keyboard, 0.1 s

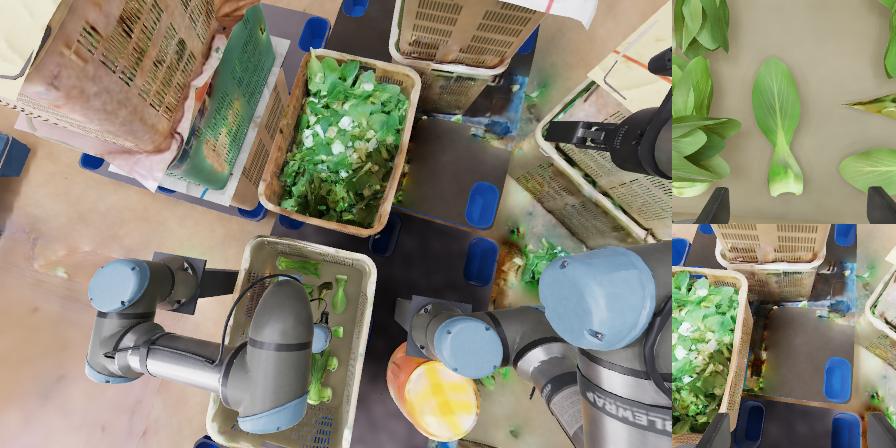R 353 456 216, 6 88 47, 99 2 -17, 88. L -119 1223 -202, -5 100 -8, 16 8 98, 87. Camera 1533, -6 98 18, 100 6 0

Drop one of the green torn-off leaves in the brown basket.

L> d1 f10 s7 i1 q1 l1
